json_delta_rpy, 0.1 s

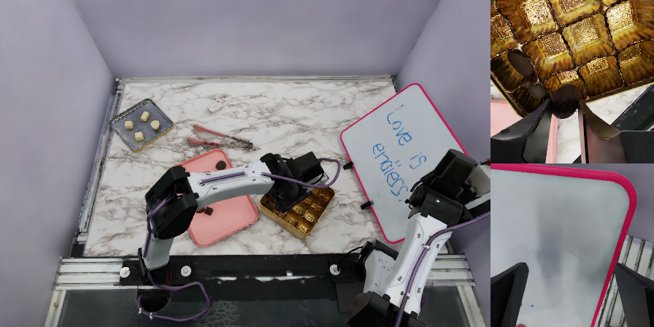R 138 -490 219, 28 -82 -50, -95 -32 0, 88. L 175 -72 93, 18 -29 -94, -86 -51 0, 26. Camera -176 45 953, 50 0 -87, -1 -100 0

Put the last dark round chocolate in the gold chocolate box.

{"left": {"position": {"x": -0.7, "y": 1.1, "z": -5.3}, "rotation": {"roll": 0.3, "pitch": 0.1, "yaw": 0.0}, "grip": 0.17}}
